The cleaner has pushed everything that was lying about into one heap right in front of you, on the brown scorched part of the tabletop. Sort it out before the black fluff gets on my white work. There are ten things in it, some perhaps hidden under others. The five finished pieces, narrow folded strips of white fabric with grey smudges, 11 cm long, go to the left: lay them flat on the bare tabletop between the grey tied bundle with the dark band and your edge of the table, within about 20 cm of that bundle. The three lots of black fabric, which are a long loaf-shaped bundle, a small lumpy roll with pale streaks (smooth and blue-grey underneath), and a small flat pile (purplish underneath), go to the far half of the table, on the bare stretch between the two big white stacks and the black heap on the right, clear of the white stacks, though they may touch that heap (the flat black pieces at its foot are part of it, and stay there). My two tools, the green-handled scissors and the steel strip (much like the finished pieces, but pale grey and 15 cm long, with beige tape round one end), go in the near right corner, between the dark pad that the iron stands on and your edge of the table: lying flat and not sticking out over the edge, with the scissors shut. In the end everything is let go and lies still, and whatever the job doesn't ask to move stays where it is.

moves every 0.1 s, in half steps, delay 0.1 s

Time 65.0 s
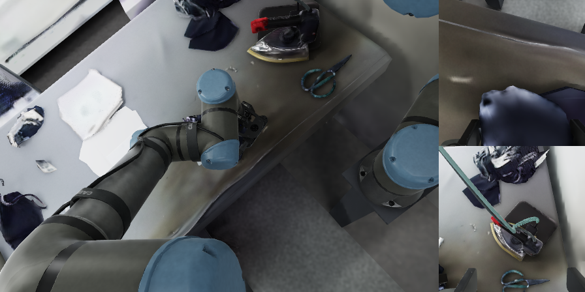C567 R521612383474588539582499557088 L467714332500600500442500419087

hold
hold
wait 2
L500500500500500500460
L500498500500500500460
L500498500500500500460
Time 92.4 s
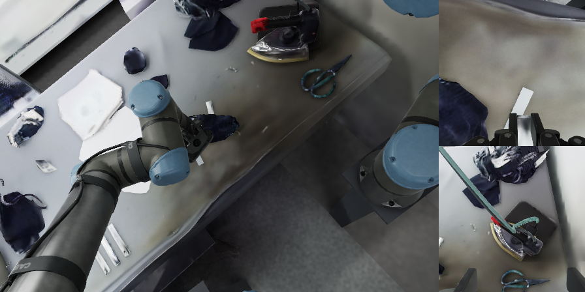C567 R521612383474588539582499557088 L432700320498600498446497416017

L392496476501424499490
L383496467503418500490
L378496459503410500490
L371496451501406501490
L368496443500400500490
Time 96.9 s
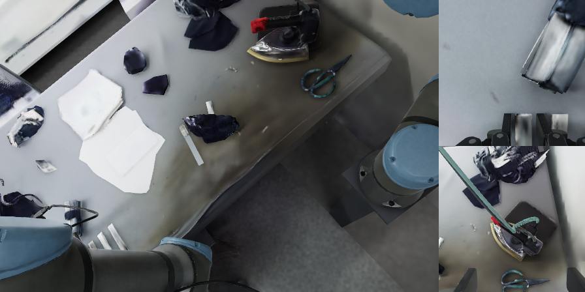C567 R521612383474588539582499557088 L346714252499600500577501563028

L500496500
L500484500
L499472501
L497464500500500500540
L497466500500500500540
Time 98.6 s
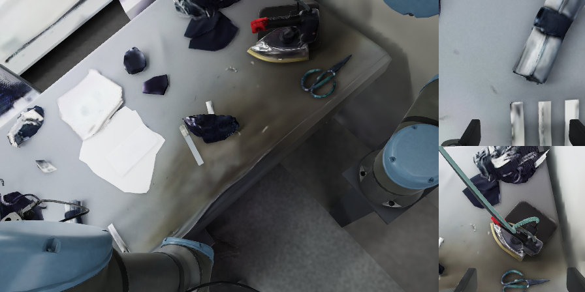C567 R521612383474588539582499557088 L347702257499600500583501555087

L539476631500578500500
L561472657501592499500
L582468673501604499500
L609466684500612500500
L635464686500618500500
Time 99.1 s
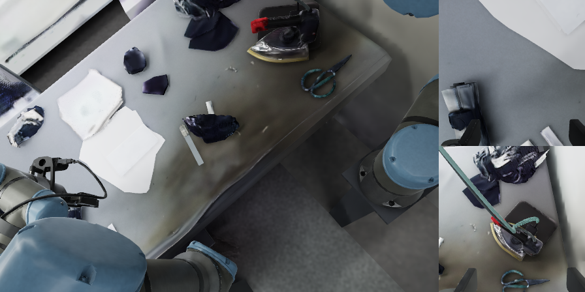C567 R521612383474588539582499557088 L362696292500600501599500485087

L662464680500620500500
L683464666500620500500
L697464646500618500500
L702466623500612500500
L697468597500602500500
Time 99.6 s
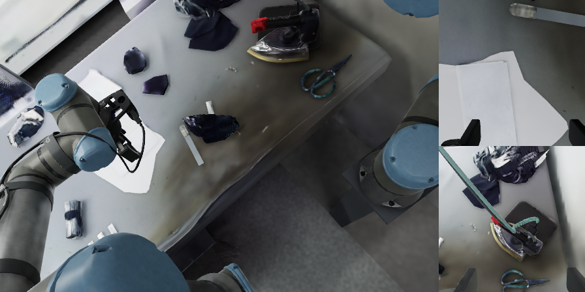C567 R521612383474588539582499557088 L403687328500600500547500412087

L683474574500588500500
L659478551500574500500
L622484533500556500500
L576490519500534500500
L534496509500514500500
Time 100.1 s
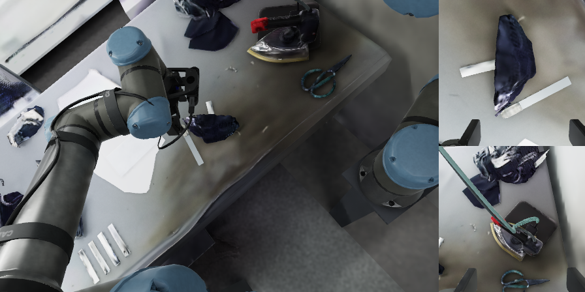C567 R521612383474588539582499557088 L437683340500600500494500400087

L508500503
hold
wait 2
L504512502
L513542502504502502500
L524578499507502499500
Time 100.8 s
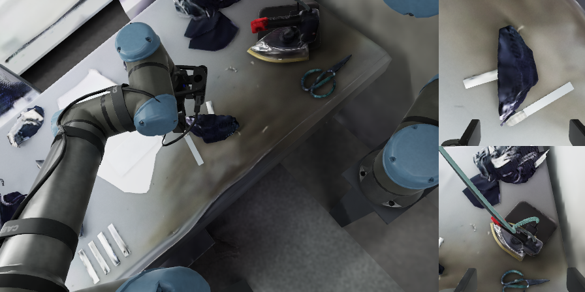C567 R521612383474588539582499557088 L438685341500600501492501400087

L531600495510502499500
L533594491507500499500
L524568491
L513532493
L503510497
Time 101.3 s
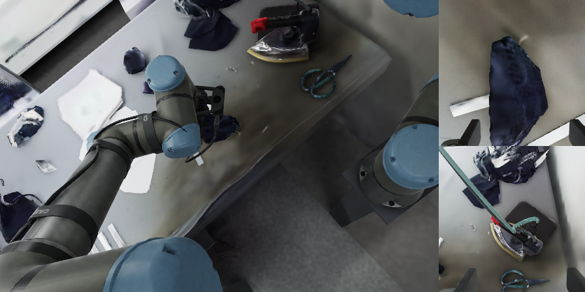C567 R521612383474588539582499557088 L444702339500600506491506401087

hold
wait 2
L499528501
L500580506
L500602506
L501568501
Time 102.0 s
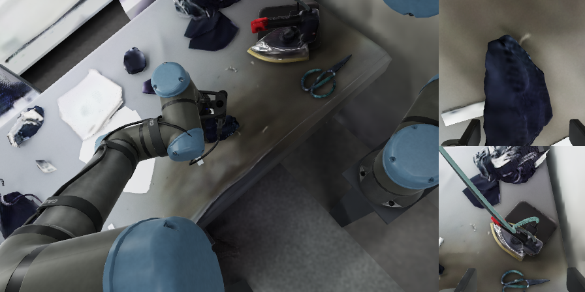C567 R521612383474588539582499557088 L444713340500600506492506401087

L500520500
hold
hold
hold
L500500500501500499460
L500500500501500499460
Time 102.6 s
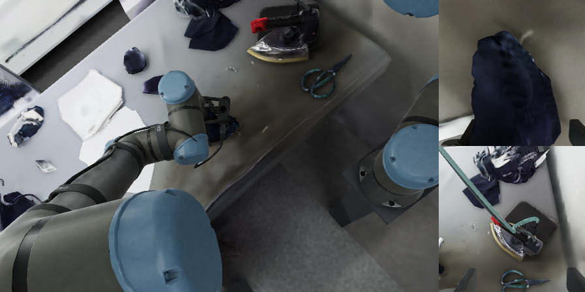C567 R521612383474588539582499557088 L444716340500600506492506401086

L500500500501500499460
L500500500500500500460
L499500499500500500460
L499500499500500500460
L499500499500500500460
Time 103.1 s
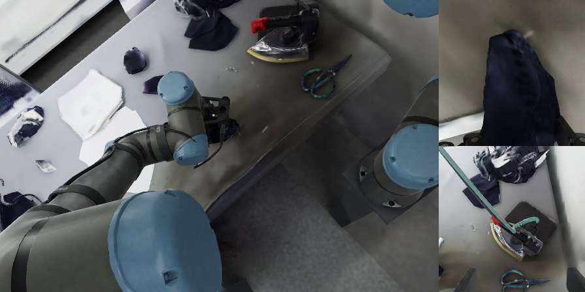C567 R521612383474588539582499557088 L444715340501600507492507401061

hold
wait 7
L500488500
L500464500
L500454500
L498466504501500501460
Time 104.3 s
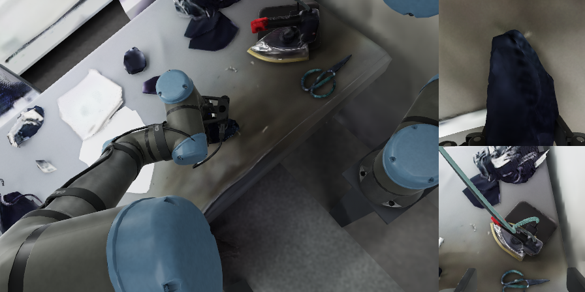C567 R521612383474588539582499557088 L444711340501600506492506401059

L499488501501500501460
L500496503501500501460
hold
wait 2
L496498510500502500490
L488496534500506500490
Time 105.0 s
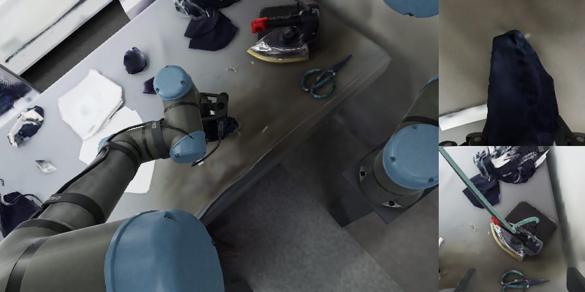C567 R521612383474588539582499557088 L444709340500600507492507401058

L477494566499514499490
L464494598499522499490
L452492623499528499490
L443494640500532500490
L434496651500536500490
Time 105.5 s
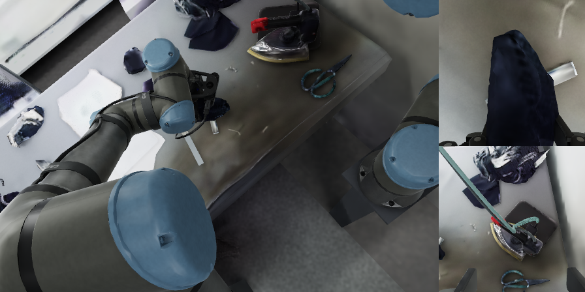C567 R521612383474588539582499557088 L436707363502600506475507403058

L428502654499540501490
L424506652497540500490
L424510641499540499490
L425512630500538500490
L429516611500536500490
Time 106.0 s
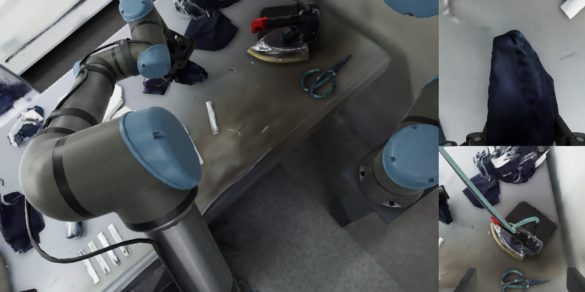C567 R521612383474588539582499557088 L419707396504600505446507416058

L435516595500530500490
L444518572500526497490
L459514553501520499490
L474512530500512500490
L490508512
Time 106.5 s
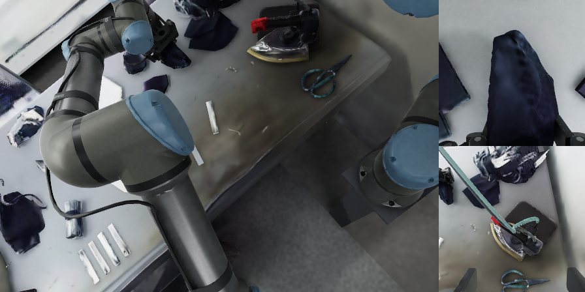C567 R521612383474588539582499557088 L408710412505600506431507428058

L496506501
L499504499
L499504499
L499504499
hold
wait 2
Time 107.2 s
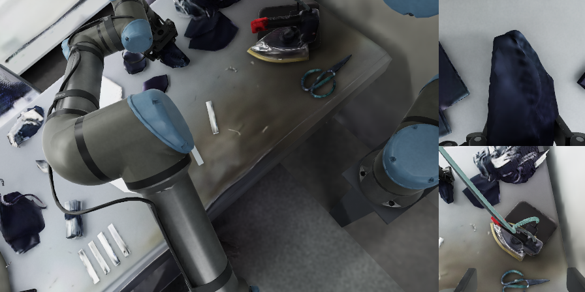C567 R521612383474588539582499557088 L408711413505600505431507428058

L500504500
L500506500
L500508500
L500508500
L500510500
L500508500
L500508500
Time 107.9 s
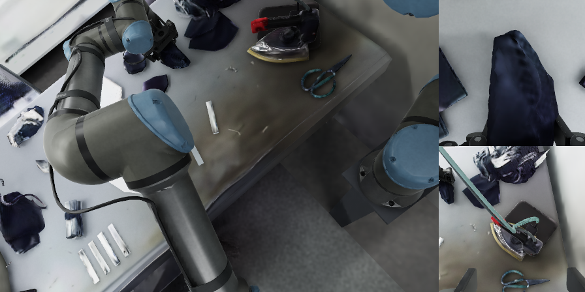C567 R521612383474588539582499557088 L408712413505600505431507428058

L501506499
L500508497
L500506497
L500502500500500500529
L500502500500500500529
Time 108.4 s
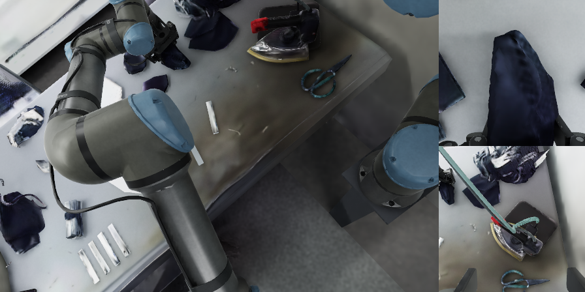C567 R521612383474588539582499557088 L408713413505600505431507428058

L500502500500500500529
L500500500500500500521
L500500500500500500508
hold
hold
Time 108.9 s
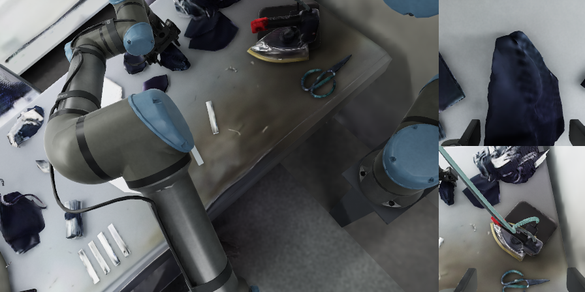C567 R521612383474588539582499557088 L408713413505600505431507428087

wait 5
L500494500
L500488500
L500490500
L499488501
L499492501
L499492501
L499494501
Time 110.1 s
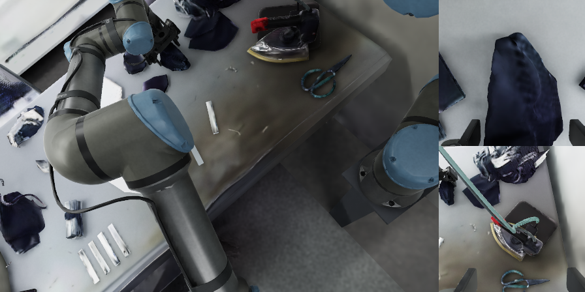C567 R521612383474588539582499557088 L408713412505600505431507428087

L500494500
L500494500
hold
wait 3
L507458490
L522380471
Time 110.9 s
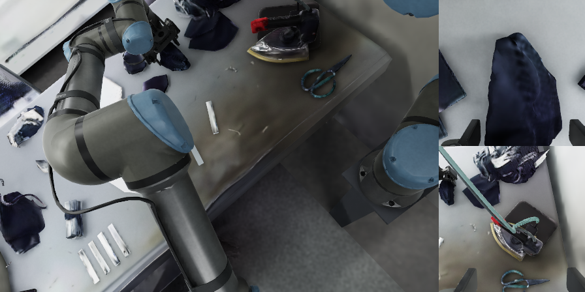C567 R521612383474588539582499557088 L408711412505600505431507428087

L529350458
L522402471
L509474489
L503504500
L503504500
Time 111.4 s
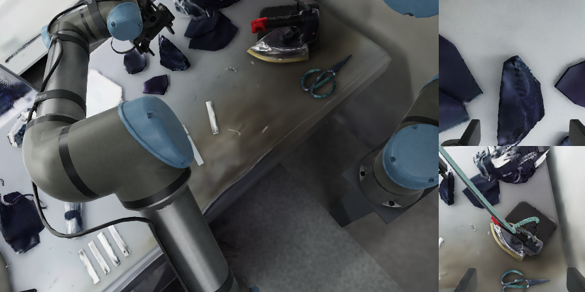C567 R521612383474588539582499557088 L411692407505600505431507428087

L501504499
hold
hold
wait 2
L500496500500500500460
L500492500500500500460
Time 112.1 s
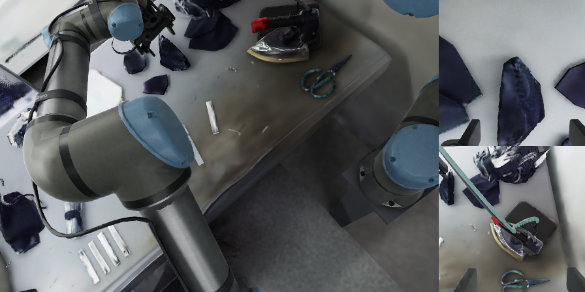C567 R521612383474588539582499557088 L411692407505600505431507428085

L500492500500500500460
L499494501500500500472
L499496501500500500489
L499496501500500500495
hold
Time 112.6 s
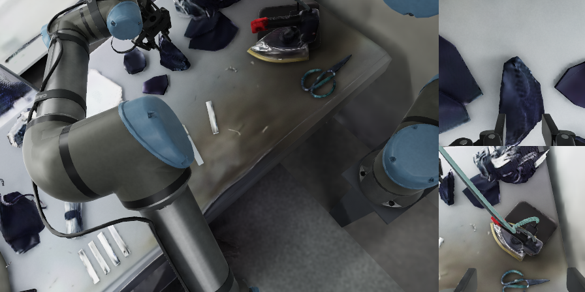C567 R521612383474588539582499557088 L411691407505600505431507428040

hold
L504502496500502500500
L520508481500510500500
L539520457499518501500
L561524434500526503500
L573534411498532504500
L583538390498538504500
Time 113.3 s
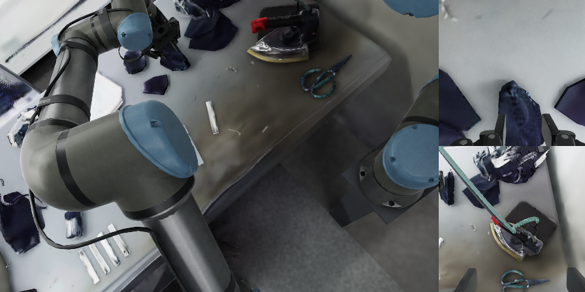C567 R521612383474588539582499557088 L421696396504600503421505439040

L587542373498542504500
L587544362498542504500
L581544356498540504500
L573540362498536504500
L561532376500532503500
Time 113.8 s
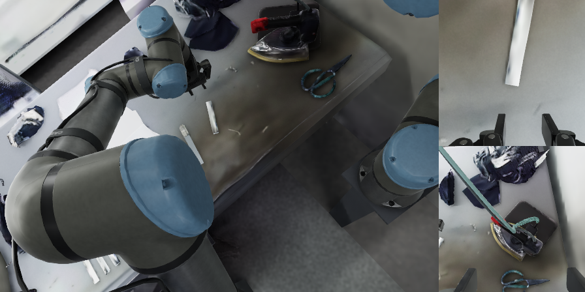C567 R521612383474588539582499557088 L439707365501600500406501466040

L545524402499524501500
L528514437500516500500
L512506472500506500500
L504500493
hold
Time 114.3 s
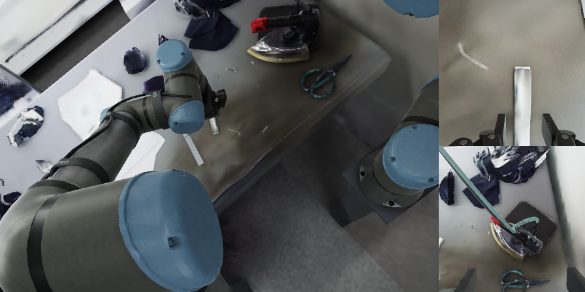C567 R521612383474588539582499557088 L445711352501600500403501477040

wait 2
L500510500
L500522500
L500534500
L501528499
L501516499500500500460
L501506499500500500460
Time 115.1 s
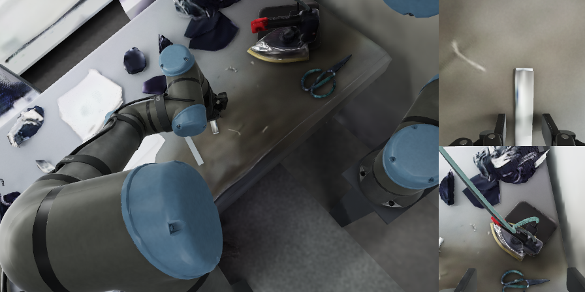C567 R521612383474588539582499557088 L446715352501600500403501477038

L499504499500500500462
L499502499500500500480
L499502499499500501483
L500502500499500501483
L500502500499500501483
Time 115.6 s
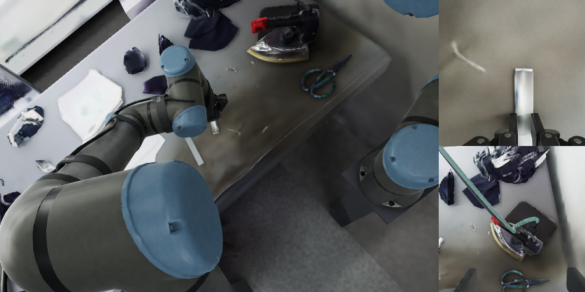C567 R521612383474588539582499557088 L445715352500600500403500477017

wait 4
L500490500
L500478500
L500466500
L500462503
L500472503
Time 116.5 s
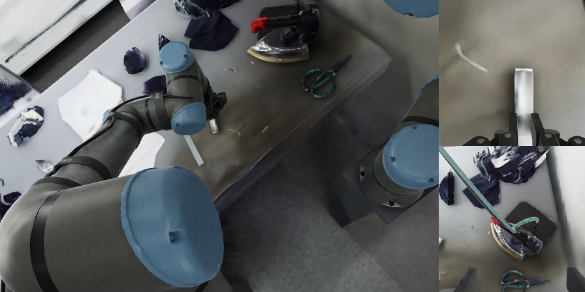C567 R521612383474588539582499557088 L446711352500600500403500477017

L500474503
L500472503
L500464503
L500462503
L499462501
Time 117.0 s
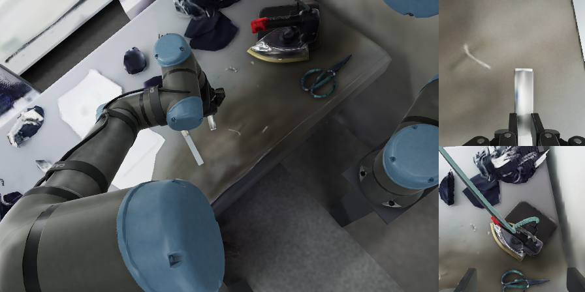C567 R521612383474588539582499557088 L446705352500600500403500477017

L499464501
L500478503
L500490503
hold
hold
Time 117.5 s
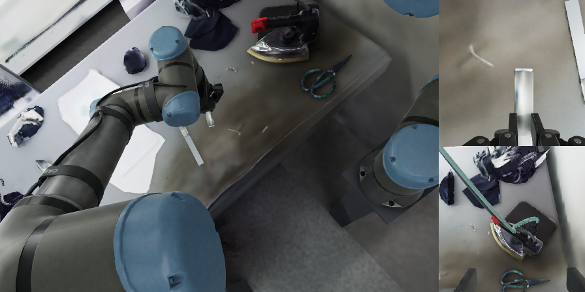C567 R521612383474588539582499557088 L446700352500600500403500477017

hold
L496498501501498499490
L483496497501492499490
L463496493500482500490
L442494486500470500490
L424494481499460499490
L407492472499450499490
L393492466499442499490
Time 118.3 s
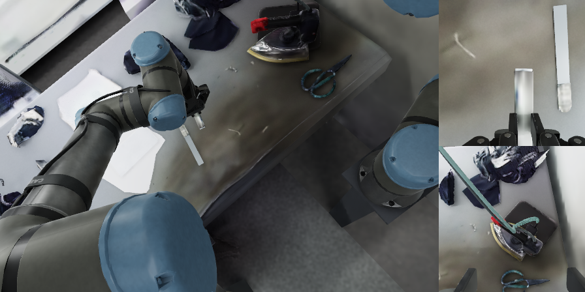C567 R521612383474588539582499557088 L432699349501600500411501455017

L382492457499434501490
L373492447500428500490
L367492439500420500490
L363492426500414500490
L363490417500410500490
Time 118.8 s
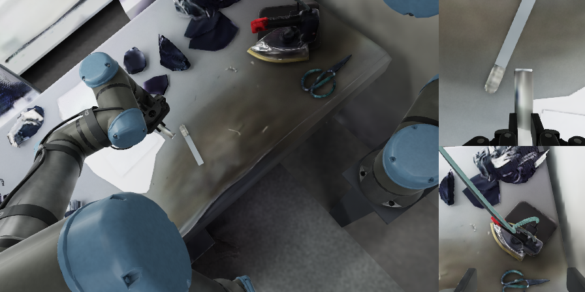C567 R521612383474588539582499557088 L404698337501600500451501413017

L362490405500406500490
L368492396499404499490
L374494388499400499490
L381496378497400500490
L389496371499398501490
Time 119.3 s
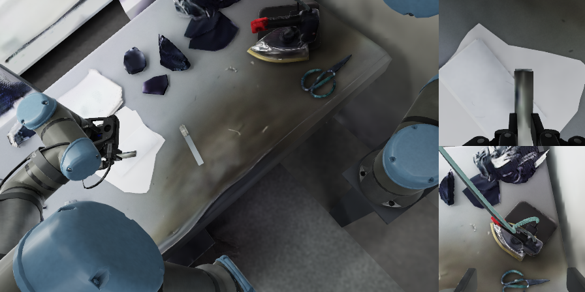C567 R521612383474588539582499557088 L374696313502600500525500403017

L400496369499398501490
L411498366500398500490
L423498364500398500490
L434500364500400500490
L447500368500404500490
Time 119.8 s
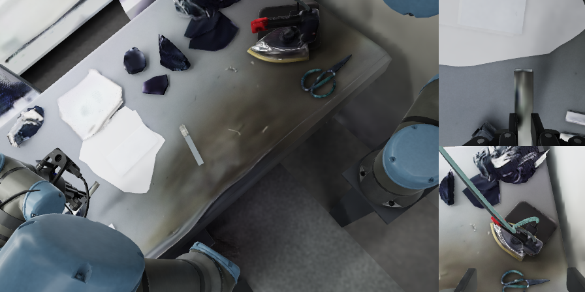C567 R521612383474588539582499557088 L354696283501600501587500452017

L458502372499408501490
L466502377499412501490
L476504385499416501490
L481504393500422500490
L490504405500428500490
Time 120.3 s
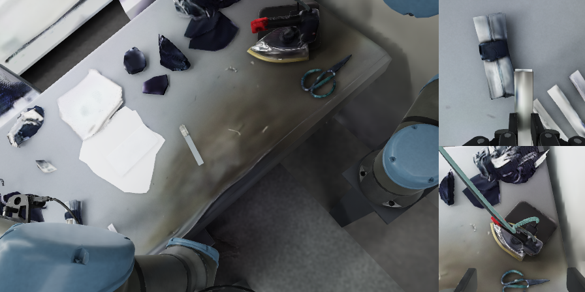C567 R521612383474588539582499557088 L347696256500600500598500518017

L494504415500436500490
L499504426500444500490
L500504436499452501490
L501502449499462501490
L502502465500472500490
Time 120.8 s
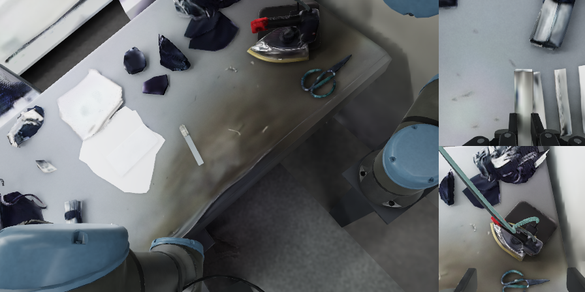C567 R521612383474588539582499557088 L346697239499600500582501558017

L502500479500484500490
L502502490500492500490
hold
hold
hold
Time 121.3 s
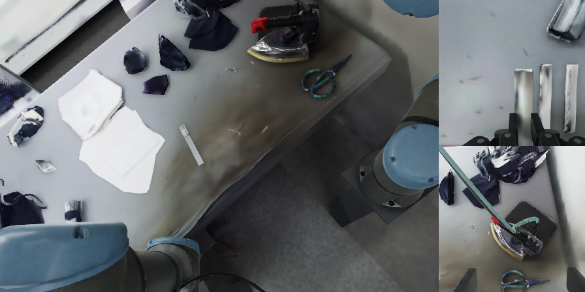C567 R521612383474588539582499557088 L346697237499600500577501563017

hold
L500520500
L497560500
L500598500
L503590500
L504550502
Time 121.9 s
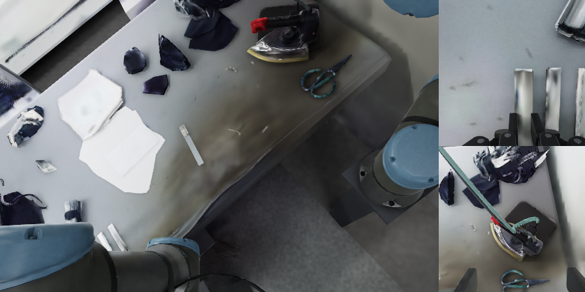C567 R521612383474588539582499557088 L346711237499600500577501564017

L500512500
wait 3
L500506500
L500512500
L500514500
L500510500
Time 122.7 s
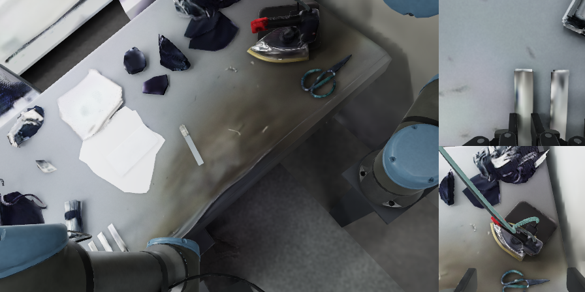C567 R521612383474588539582499557088 L346714237499600500577501564017

L500506500500500500514
L501504501500500500511
L503502500500500500511
L503500500
L500496500
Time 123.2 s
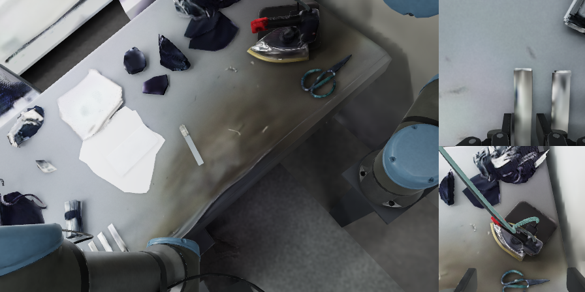C567 R521612383474588539582499557088 L346714237499600500577501564028

L500494500
L500484500
L499474501
L497466500500500500517
L497464500500500500517
